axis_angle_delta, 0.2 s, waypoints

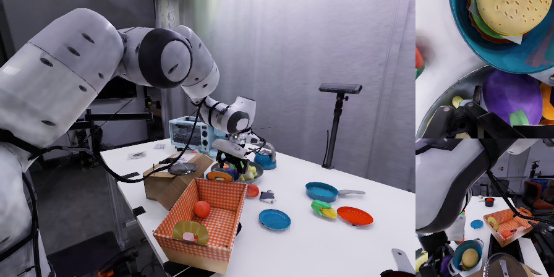R 672 218 46, -8 22 -97, -34 91 23, 80. Camera 117 -400 446, 56 78 -27, 80 -59 -4

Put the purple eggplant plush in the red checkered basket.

position: -0.1 0.0 0.1; rotation: 0.89 -0.27 -0.37 0.4; gripper: 3.5
